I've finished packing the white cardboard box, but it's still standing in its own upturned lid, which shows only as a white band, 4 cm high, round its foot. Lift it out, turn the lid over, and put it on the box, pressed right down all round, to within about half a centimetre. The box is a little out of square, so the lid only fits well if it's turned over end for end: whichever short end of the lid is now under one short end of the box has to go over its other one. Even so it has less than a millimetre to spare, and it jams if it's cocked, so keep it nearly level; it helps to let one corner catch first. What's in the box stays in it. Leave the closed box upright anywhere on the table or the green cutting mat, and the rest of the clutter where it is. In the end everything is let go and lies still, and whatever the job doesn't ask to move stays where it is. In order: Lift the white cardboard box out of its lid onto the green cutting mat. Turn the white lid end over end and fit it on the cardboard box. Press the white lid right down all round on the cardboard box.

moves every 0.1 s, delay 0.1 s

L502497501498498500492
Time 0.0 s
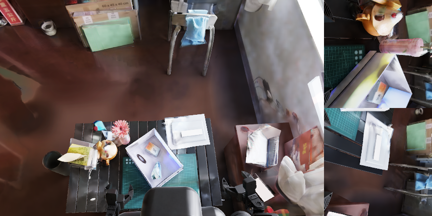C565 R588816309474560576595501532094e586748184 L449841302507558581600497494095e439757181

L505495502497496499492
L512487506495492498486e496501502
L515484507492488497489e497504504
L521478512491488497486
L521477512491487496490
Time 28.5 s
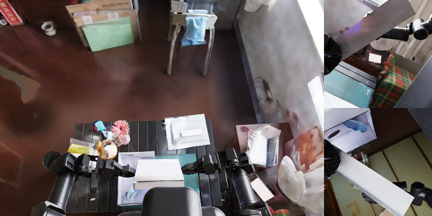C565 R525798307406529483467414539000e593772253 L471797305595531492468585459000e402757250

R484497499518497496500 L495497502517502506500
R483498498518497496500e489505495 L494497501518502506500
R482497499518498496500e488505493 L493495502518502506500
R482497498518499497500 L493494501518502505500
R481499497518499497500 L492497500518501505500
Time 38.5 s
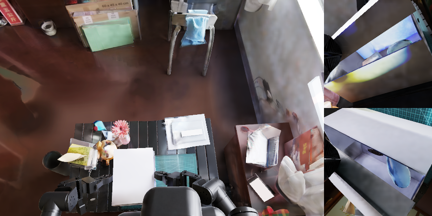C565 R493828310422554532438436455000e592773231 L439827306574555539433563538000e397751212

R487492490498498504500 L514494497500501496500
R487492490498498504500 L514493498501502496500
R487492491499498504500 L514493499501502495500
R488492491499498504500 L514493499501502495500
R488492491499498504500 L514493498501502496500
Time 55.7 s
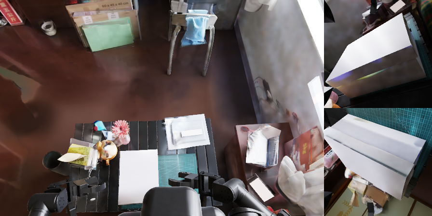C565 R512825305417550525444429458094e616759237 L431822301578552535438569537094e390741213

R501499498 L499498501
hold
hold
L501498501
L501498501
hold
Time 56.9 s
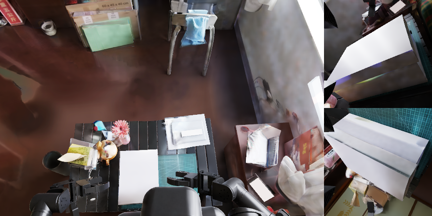C565 R511825307417550526444429458077e615760239 L436822300578552535438569537076e391742212

R484501518501500499481 L537502491500500499482
R485503518500500498472 L536503491500500500473
R484503518500500499477 L536503491500500500477
R484502519501500499483 L536502491499500500483e505504494
R484503517501500499478 L536503491499500500478e505504496
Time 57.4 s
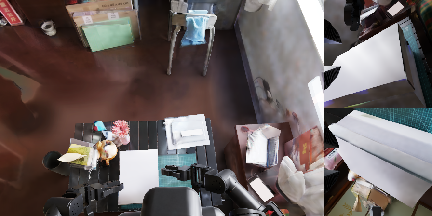C565 R503826316418551526442430457035e607765246 L454823296578552535437568537035e395745207

R484503518500500499483 L537503491500500500483
R485504517500500499487 L536504492500500500487
R485504518500500499488 L535506492500500500488
R485507517500500499491 L535508493500500500492
R487506514500500499495 L530507494500500499495
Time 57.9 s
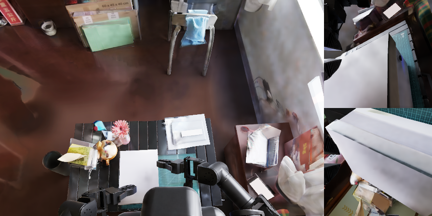C565 R496828325419552527441431457012e599769253 L471826292577553535437568536012e399749205

R487507513500500500490 L529508495500500499490
R486508515500500500491 L531511495501500500491
R488506513 L528508495
R490509511 L523511496
R491514510 L519515498
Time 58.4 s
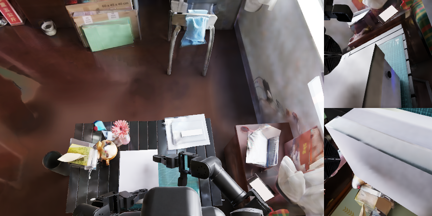C565 R490831332419552527441431458000e592771259 L485830288578553534437569537000e406755204

R493510506 L513511498
R497511502 L504510500
R499515500 L499514502e500503505
R499512498 L500511500
R499510499 L500508500
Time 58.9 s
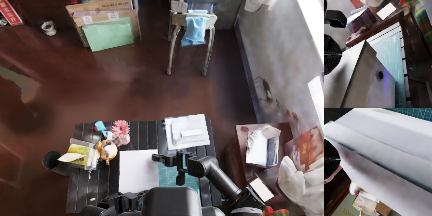C565 R489837334419552527441431458000e588771262 L490836288578552535437569537000e409759204

R499511500 L500507501
R500511499 L500506501
R502513497 L499507500
R502515496 L498508500
R503517495499500497500 L497509500
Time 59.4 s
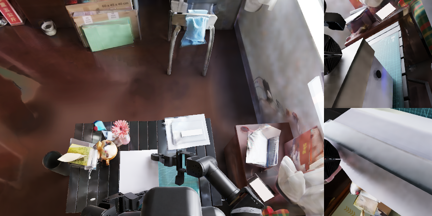C565 R487838336418550528443430457000e587772263 L490838288579551535438569537000e410759205

R504519495499500496500 L497510500
R505518494499499496500 L496509499
R506519493499499496500 L496510499
R506521492499500496500 L495512498499499503500
R506520492498500496500 L495512498499499503500
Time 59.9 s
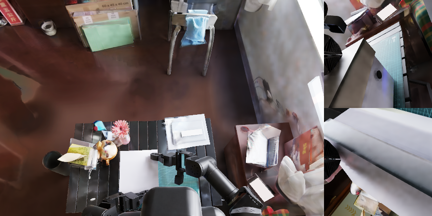C565 R487839337417549528444430456000e586772263 L491839288579550535439570538000e410760206

R507520492498500495500e502498503 L495512497499500503500
R507519491498499495500e503498503 L494511497498500503500
R508519491498499495500 L494511497498499503500
R508519491498500495500 L494511497498499503500
R508519491498500495500 L494511497499499503500
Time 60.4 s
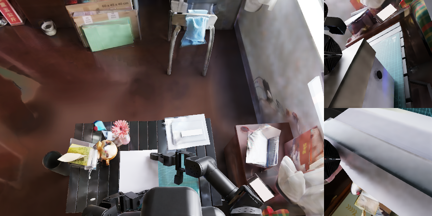C565 R486839337417548528444430456000e586771264 L491839289579550535440570538000e411760206

R508519491498500495500 L494511497499499503500
R508519491498500495500 L494511496498499503500
R508519491498500495500 L494511496498500504500
R508519491498499495500 L494511496498500504500
R508519491498499495500 L494511496498499503500
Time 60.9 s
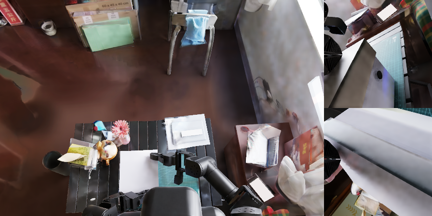C565 R486839337417548528444430456000e586771264 L491839289579550535439570538000e411760206

R508519491498500495500 L494511496499499503500
R508519491498500495500 L493511496499499503500
R508519491498500495500 L493511496498500503500
R508519491498500495500 L494511496498500503500
R508519491498500495500 L494511496498500503500
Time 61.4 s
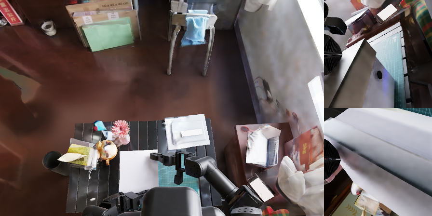C565 R486839337417548528444430456000e586771264 L491839289579550535440570538000e411760206

R508519491498500495500 L494511496498499503500
R508519491498500495500 L493511496498499504500
R508512491498500495500 L493504496498499504500
R508505491498499495500 L494497496498499503500
R510493488498499495514 L489485497499500502514
